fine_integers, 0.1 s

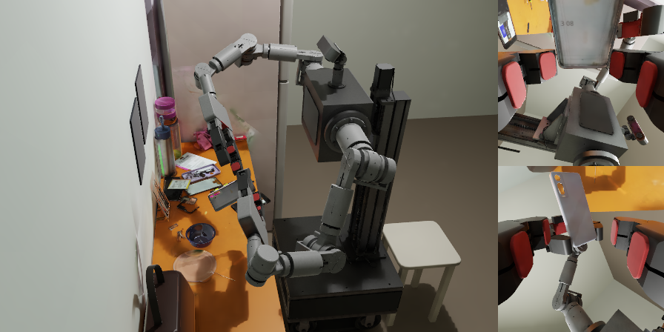R 414 151 308, -20 83 -51, -42 -55 -73, 106. L 350 222 268, -7 -100 -2, 29 -3 95, 63. Camera 493 1561 1273, -8 -82 -56, -99 10 0
41376,15141,30842,-21174,3485,4712,10600,34966,22226,26752,15825,1854,-2876,6281

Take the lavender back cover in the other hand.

41988,16325,31520,-20847,3370,4494,10600,35297,22332,27383,15379,1908,-2876,5192
